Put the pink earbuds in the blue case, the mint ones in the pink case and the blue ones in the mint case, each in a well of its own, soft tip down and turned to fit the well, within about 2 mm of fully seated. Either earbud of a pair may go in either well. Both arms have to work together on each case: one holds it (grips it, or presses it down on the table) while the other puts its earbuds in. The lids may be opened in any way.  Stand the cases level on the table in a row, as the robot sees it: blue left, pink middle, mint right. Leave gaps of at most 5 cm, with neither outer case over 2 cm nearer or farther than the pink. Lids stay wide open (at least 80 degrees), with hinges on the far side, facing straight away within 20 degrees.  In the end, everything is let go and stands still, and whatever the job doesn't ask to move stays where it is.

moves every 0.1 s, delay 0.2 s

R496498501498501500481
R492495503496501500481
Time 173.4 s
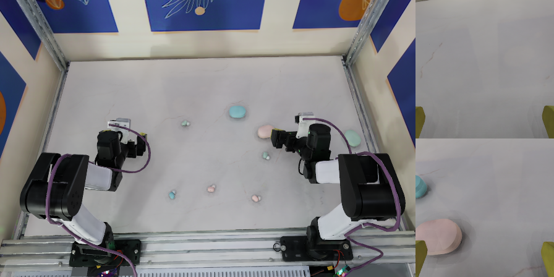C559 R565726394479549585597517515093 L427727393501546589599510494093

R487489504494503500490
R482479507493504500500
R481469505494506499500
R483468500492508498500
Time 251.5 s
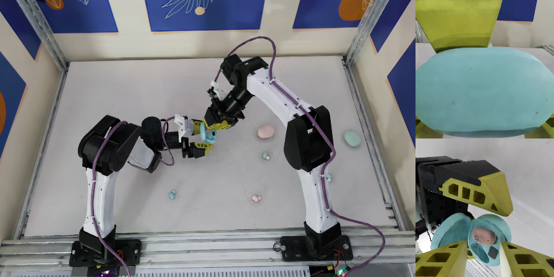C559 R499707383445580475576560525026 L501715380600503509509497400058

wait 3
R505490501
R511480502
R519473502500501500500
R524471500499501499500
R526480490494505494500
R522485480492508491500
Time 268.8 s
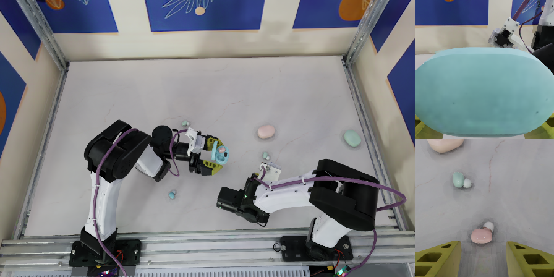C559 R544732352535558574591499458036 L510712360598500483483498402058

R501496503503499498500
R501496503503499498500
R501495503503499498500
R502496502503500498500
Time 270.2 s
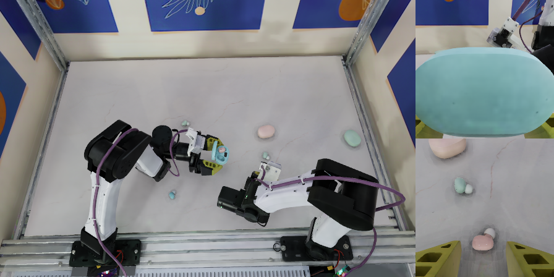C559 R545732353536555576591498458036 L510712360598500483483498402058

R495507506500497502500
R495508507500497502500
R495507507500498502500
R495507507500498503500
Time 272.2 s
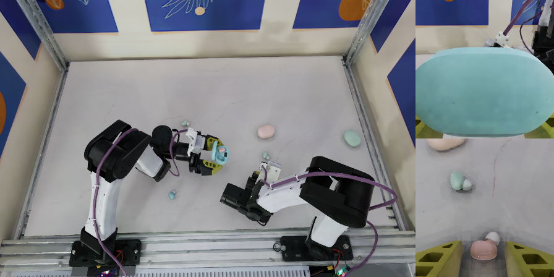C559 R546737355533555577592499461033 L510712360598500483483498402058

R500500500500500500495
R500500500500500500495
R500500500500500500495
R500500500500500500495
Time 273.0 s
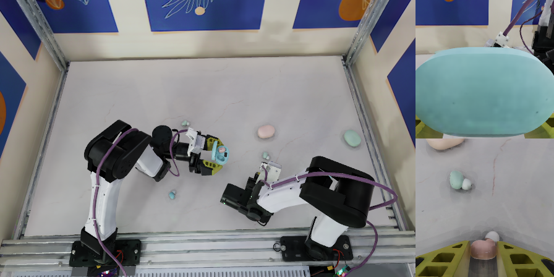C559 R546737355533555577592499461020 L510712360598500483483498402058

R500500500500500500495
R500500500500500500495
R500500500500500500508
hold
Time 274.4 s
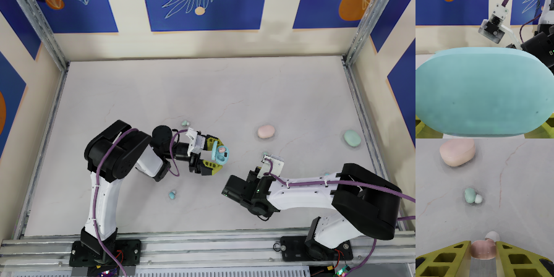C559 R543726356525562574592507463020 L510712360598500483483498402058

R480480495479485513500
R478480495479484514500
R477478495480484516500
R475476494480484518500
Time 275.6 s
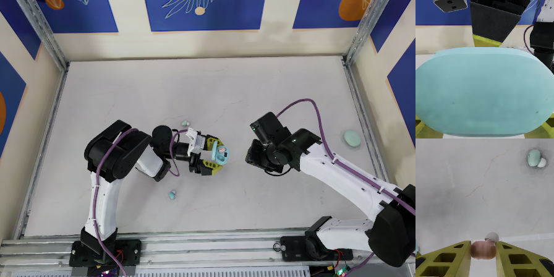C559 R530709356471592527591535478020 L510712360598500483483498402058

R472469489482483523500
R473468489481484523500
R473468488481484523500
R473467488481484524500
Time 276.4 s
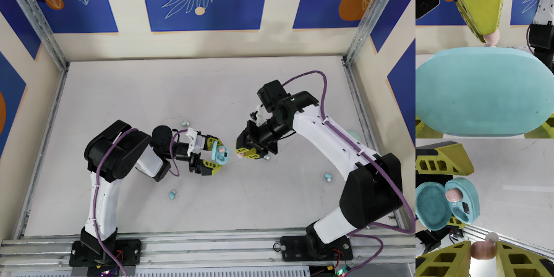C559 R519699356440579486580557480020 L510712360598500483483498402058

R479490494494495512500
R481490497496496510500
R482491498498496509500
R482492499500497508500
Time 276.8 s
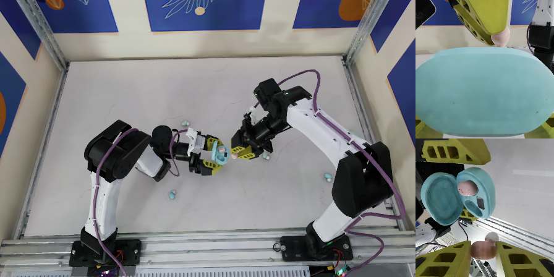C559 R515699356436573478577560477020 L510712360598500483483498402058

R481492500501497508500
R481494501501498508500
R483495500499499507500
R485495500498499506500
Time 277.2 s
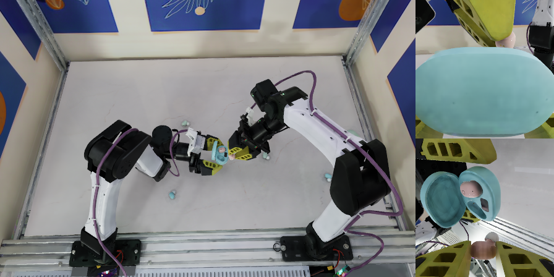C559 R513700355435573477576561480020 L510712360598500483483498402058

R488495498498499506500
R489494497498499506500
R490493497498499506500
R490493496497499506500
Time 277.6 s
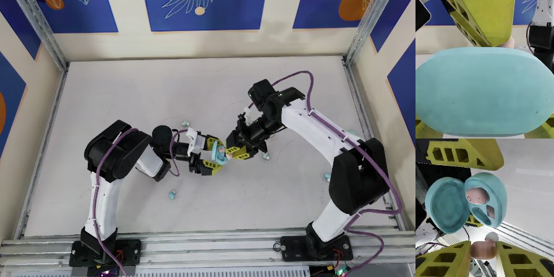C559 R512701356435572478576562480020 L510712360598500483483498402058

R492494496498499505500
R494496498498499503500
R497498499
hold
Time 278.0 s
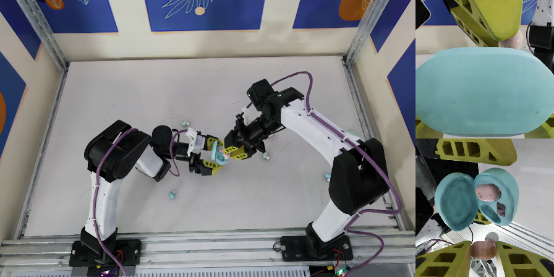C559 R510699355432569476573565479020 L510712360598500483483498402058

hold
hold
hold
R498502501502496499500
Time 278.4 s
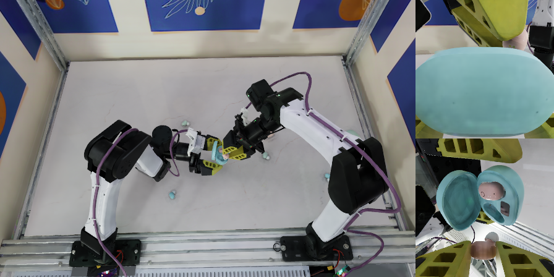C559 R509699355431568475573565479020 L510712360598500483483498402058

R496505502503492498500
R496504503503492498500
R498503502504492497500
R501503500504491497500
R501505499503493497500
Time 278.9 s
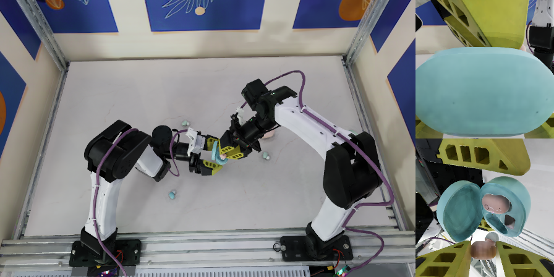C559 R507701356433569472574565483020 L510712360598500483483498402058

R502509499503495496500
R504508498502496496500
R504506499502497497500
R504506499502498497500
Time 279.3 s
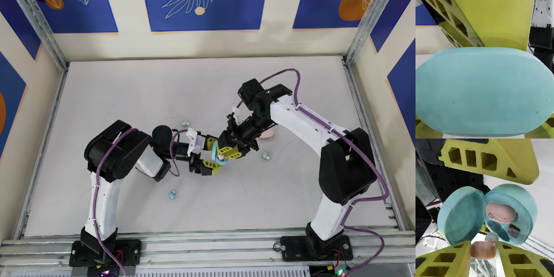C559 R506702356434569470575565487020 L510712360598500483483498402058

R504505499502498497500
R504505499502498497500
R504505499502498497500
R504504499501498497500
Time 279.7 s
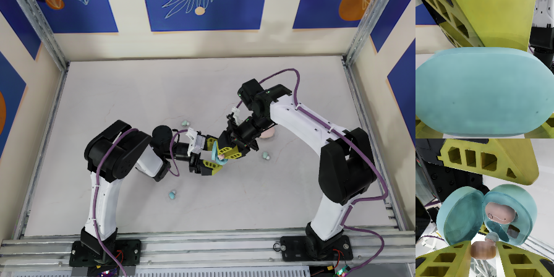C559 R506702357435570470575565488020 L510712360598501483483498402058

R503503499
R503502499
R502500499
R501498499
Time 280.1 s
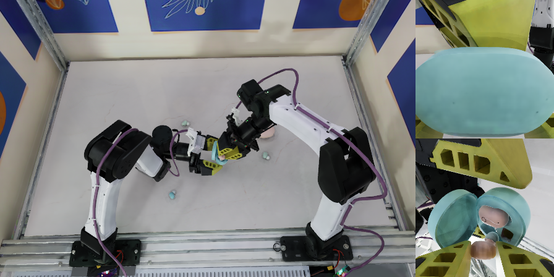C559 R507704356437571470577563490020 L510712360598501483483498402058

R500498500
R500498500
R499498501
R499498501
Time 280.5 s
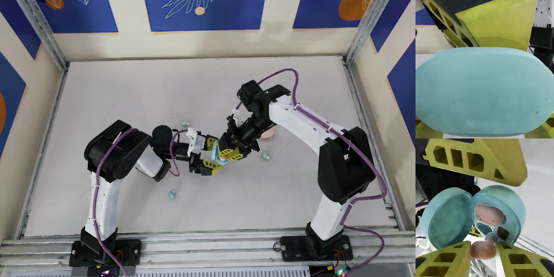C559 R507704356438572469577563490020 L510712360598501483483498402058

R499498501
R499498501
R499498501
hold
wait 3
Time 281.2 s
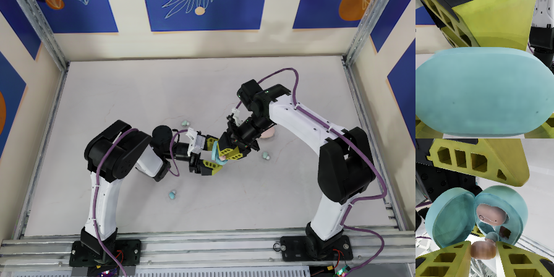C559 R507704356437572469577563490020 L510712360598501483483498402058

R500500500500501500514
R500500500500500500506
hold
R498499500
R498499500
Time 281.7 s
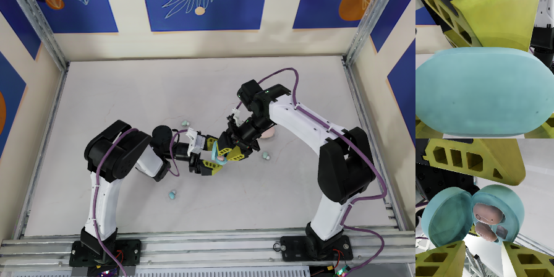C559 R508704356438572469578562490026 L510712360598501483483498402058

R499499500
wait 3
R505488499
R512478498
R519472497503498501500
R524469494506496502500
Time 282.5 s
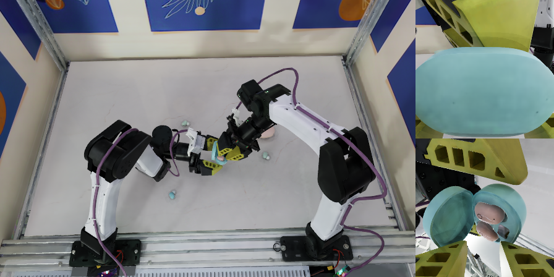C559 R507702356438572469577563490026 L510712360598501483483498402058

R523475494512492502500
R518480494518488503500
R512488496522485502500
R510494500524485501500
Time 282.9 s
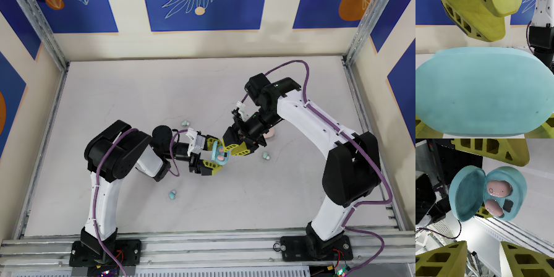C559 R511695356436572472575566500026 L510712360598501483483498402058

R508499502525484501500
R506502503526484501500
R504504503527483501500
R503504504528483502500
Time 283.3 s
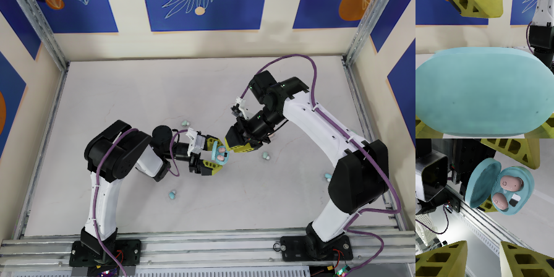C559 R513693356437575478571567523026 L510712360598501483483498402058

R503503506529484502500
R502503507530484502500
R501503507530484502500
R501502508530484502500
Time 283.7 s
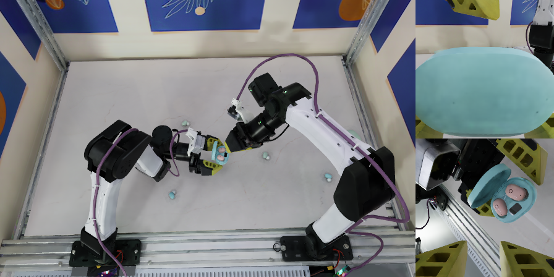C559 R513694356437577485563561548026 L510712360598501483483498402058

R501502509530484503500
R501501510530484503500
R500501510531484503500
R499500510531484503500
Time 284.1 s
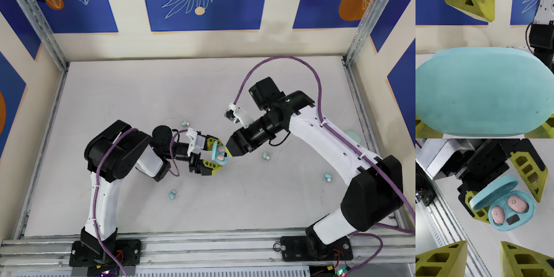C559 R512694356436576493552550570026 L510712360598500483483498402058

R499500510531484503500
R499499511531484503500
R499499512531484503500
R498498511532484503500
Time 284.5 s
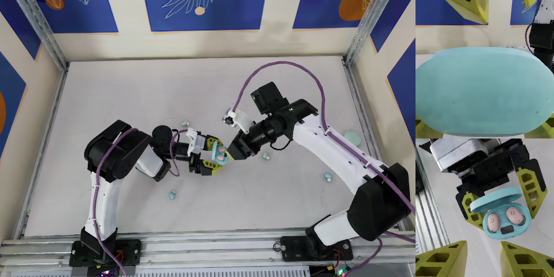C559 R512695357433574500537533587026 L510712360598500483483498402058

R498498511530485503500
R498497510528487503500
R499497510521491502500
R500497509516495502500
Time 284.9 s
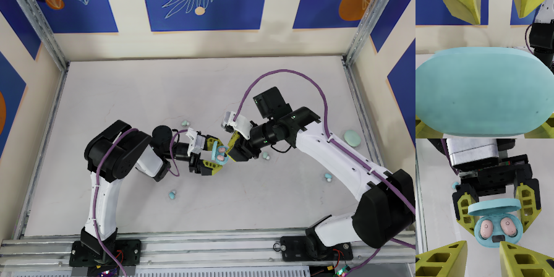C559 R511695358430571506522513597026 L510712360598500483483498402058

R500497507511498501500
R501498506509499501500
R502498505507500500500
R502498505507500500500
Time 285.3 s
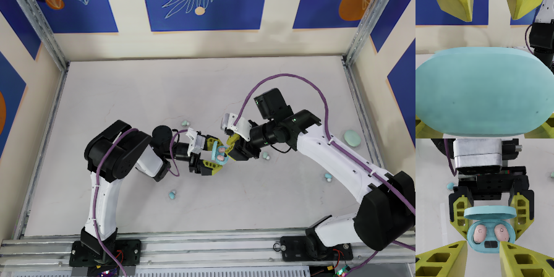C559 R510695359429570509518506598026 L510712360598500483483498402058

R502498504505501500500
R502499504504501500500
R501501503
R501501502
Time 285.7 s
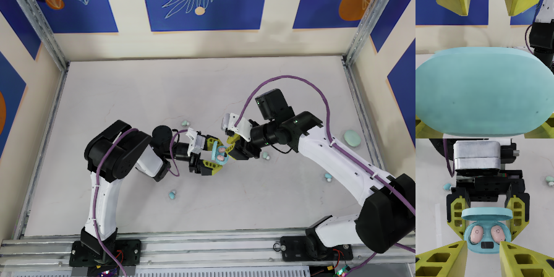C559 R511694359428569512517501598026 L510712360598500483483498402058

hold
hold
hold
R498502500499500500540
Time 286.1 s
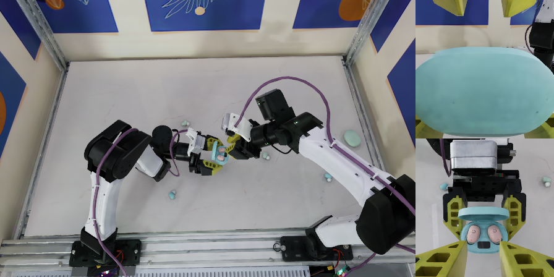C559 R511694360428569513518500598026 L510712360598500483483498402057

R496504500499500499540
R494506501499500499526
R492508501499500499506
R491510501
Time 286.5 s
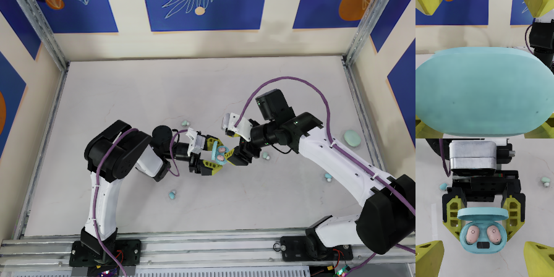C559 R510694360428569514518499598068 L510712360598500483483498402057

R490513502
R487517503497501498500
R485519503497501498500
R485519503497501498500
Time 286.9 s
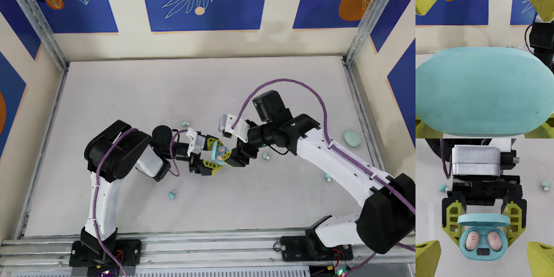C559 R508695360428568514516497599070 L510712360598500483483498402057

R488517504497502499500
R489514504497502499500
R490513504497502499500
R490513503497502499500
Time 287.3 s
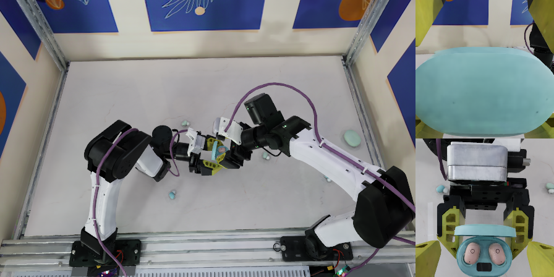C559 R505699361429569514515496599070 L510712360598500483483498402057

R490514503496502499500
R491515502496502498500
R493513502496502498500
R495511501496502499500
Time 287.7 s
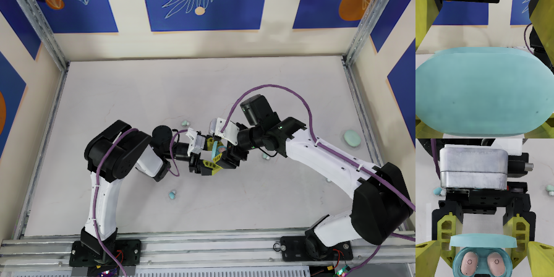C559 R502700361429569514516496599070 L510712360598500483483498402057

R496509501497502499500
R497509501496502499500
R497509500496501499500
R497509500496501499500
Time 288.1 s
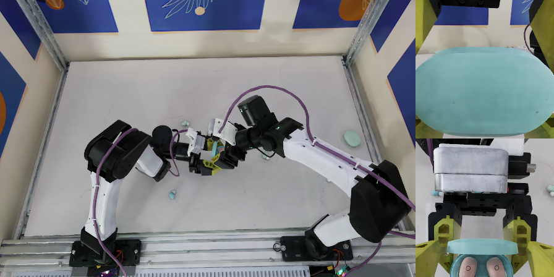C559 R502701361429569515516495599070 L510712360598500483483498402057

R498507500497501499500
R498504499
hold
hold
